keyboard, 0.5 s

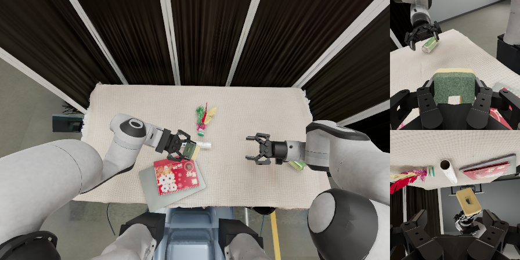R 244 706 171, -95 27 14, -17 -7 -98, 85. L -16 678 149, 87 43 -25, -37 22 -90, 56. Camera 859, 0 94 34, 100 0 0

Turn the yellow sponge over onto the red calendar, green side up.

R> d139 f6 s30 k7 e12 l19 x1 L> a29 f27 s43 i17 e17 j22 x40
